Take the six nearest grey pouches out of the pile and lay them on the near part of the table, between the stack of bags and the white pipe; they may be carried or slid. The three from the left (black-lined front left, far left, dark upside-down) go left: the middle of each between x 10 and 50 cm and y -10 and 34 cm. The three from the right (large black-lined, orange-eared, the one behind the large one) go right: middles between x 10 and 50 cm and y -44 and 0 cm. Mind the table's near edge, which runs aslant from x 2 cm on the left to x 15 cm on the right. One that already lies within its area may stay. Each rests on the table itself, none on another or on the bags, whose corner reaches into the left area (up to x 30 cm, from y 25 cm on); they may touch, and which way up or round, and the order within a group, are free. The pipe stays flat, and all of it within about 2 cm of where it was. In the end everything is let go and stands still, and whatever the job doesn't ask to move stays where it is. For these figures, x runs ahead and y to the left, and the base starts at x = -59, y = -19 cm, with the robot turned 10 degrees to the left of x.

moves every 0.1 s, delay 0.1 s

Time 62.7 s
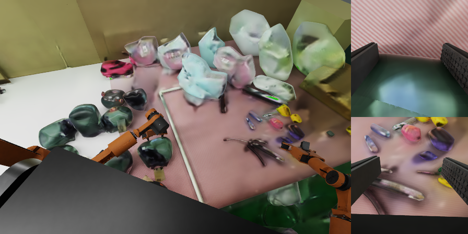C553 R646688353524566571595500468073e604647220 L471718370494598521597500525074e426645296 E520553

L501503467e490508480
L500501484e492504493
L499501495
hold
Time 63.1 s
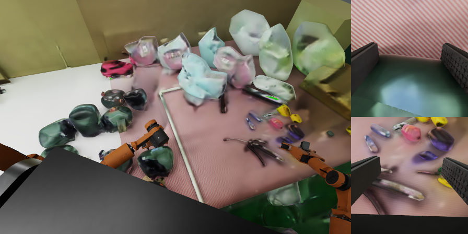C553 R646688353524566571595500468073e604647220 L472718362495598520597500525074e423648289 E520553

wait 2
L490492504
L480484507500500501500
L463475509
L451468510
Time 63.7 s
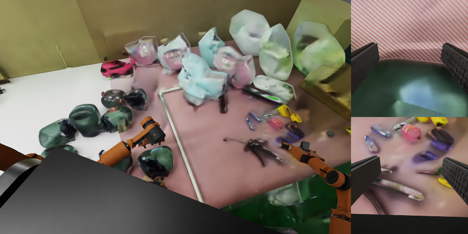C553 R646688353524566571595500468073e604647220 L463712364494598520597501525074e418647291 E520553

L441468509499499500500
L438471505497499500500
L436475502496499499500
L435477500496498499500
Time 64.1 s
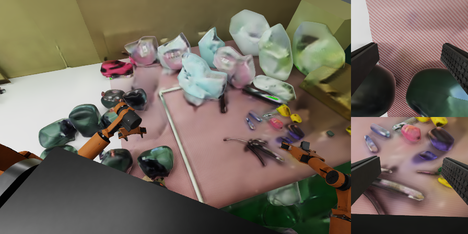C553 R646688353524566571595500468073e604647220 L438699366495598517597501526074e403646293 E520553

L433481498495497499500
L433483496495497499500e469494497
L432485495497497499500e470494492
L433488494498497499500
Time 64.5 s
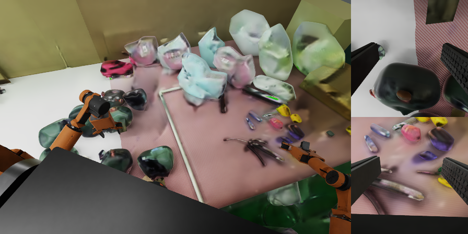C553 R646688353524566571595500468073e604647220 L410691365496599510596501529074e388643292 E520553

L431490494499497500500
L431491494500497500500
L431492493501497501500
L431493493502497501500e476492481
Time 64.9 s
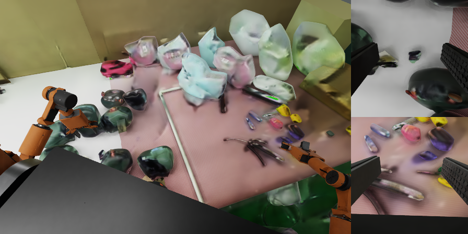C553 R646688353524566571595500468073e604647220 L381687362495599510594501533074e374638286 E520553

L431494494503497501500e480493479
L431495495505496502500
L432495496505497502500
L434495496505498502500
